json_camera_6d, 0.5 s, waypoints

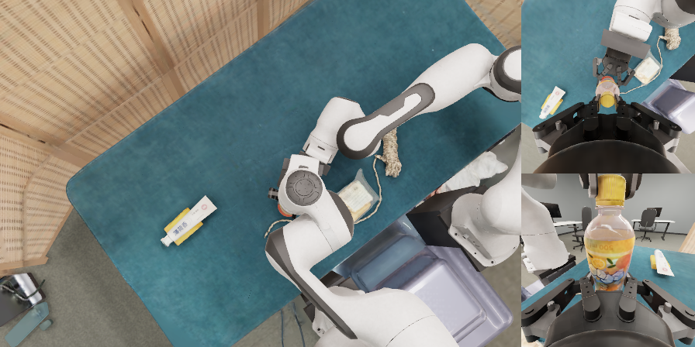R 84 87 1328, -45 87 20, -88 -47 7, 52. L 84 68 1195, 1 13 99, 98 19 -4, 28. Camera 1444, 0 -12 -99
{"right": {"position": [0.084, 0.087, 1.328], "rotation": [-0.152, 0.144, -0.978, -0.879, -0.472, 0.067], "gripper": 0.052}, "left": {"position": [0.084, 0.068, 1.195], "rotation": [0.195, -0.973, 0.121, 0.981, 0.192, -0.036], "gripper": 0.028}}

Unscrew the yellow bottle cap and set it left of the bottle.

{"right": {"position": [0.085, 0.087, 1.328], "rotation": [-0.153, 0.144, -0.978, -0.879, -0.473, 0.068], "gripper": 0.012}, "left": {"position": [0.086, 0.068, 1.191], "rotation": [-0.596, -0.796, 0.104, 0.803, -0.592, 0.071], "gripper": 0.000}}
